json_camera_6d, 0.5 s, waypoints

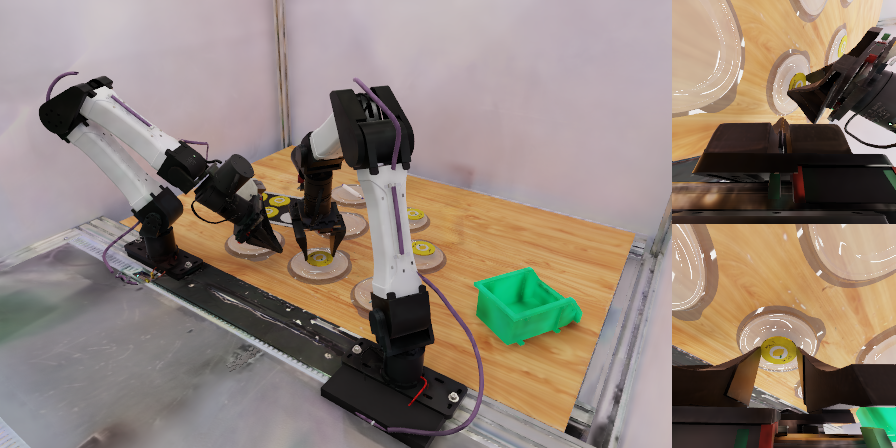R -39 60 1106, -6 73 68, 97 -11 21, 58. L -127 46 1069, 71 49 51, 70 -59 -40, 0. Camera 621, 0 -87 -49
{"right": {"position": [-0.039, 0.060, 1.106], "rotation": [-0.228, -0.678, 0.699, 0.972, -0.112, 0.207], "gripper": 0.058}, "left": {"position": [-0.127, 0.046, 1.069], "rotation": [-0.109, -0.639, 0.761, 0.700, -0.593, -0.398], "gripper": 0.000}}

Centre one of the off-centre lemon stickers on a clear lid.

{"right": {"position": [-0.038, 0.061, 1.106], "rotation": [-0.228, -0.677, 0.699, 0.972, -0.114, 0.207], "gripper": 0.072}, "left": {"position": [-0.127, 0.047, 1.069], "rotation": [-0.108, -0.639, 0.761, 0.701, -0.592, -0.398], "gripper": 0.000}}
